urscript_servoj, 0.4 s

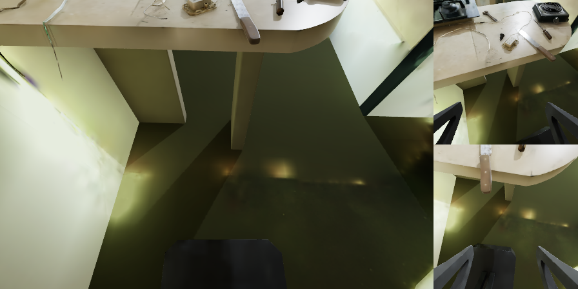R joints -93 37 81 -118 -69 -74 89, 574 -145 164, 50 6 -86, 11 -99 -1, 75. L joints 62 -54 -22 124 70 28 -88, 538 262 266, 76 -32 -57, -38 -92 0, 99. Torso joints 13. Base. Camera 216 24 304, 51 1 -86, 0 -100 -1
servoj([-1.6289, 0.6391, 1.4158, -2.0561, -1.2063, -1.2890, 1.5553]) # right
rq_move(64) # right
servoj([1.0900, -0.9501, -0.3923, 2.1594, 1.2137, 0.4932, -1.5415]) # left
rq_move(2) # left
set_torso([0.013])
set_base([0.000, 0.000, 0.0000])

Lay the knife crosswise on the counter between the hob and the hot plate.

servoj([-1.6594, 0.4632, 1.5333, -1.9073, -1.5129, -1.2718, 1.5427]) # right
rq_move(107) # right
set_base([0.000, 0.000, 0.0001])
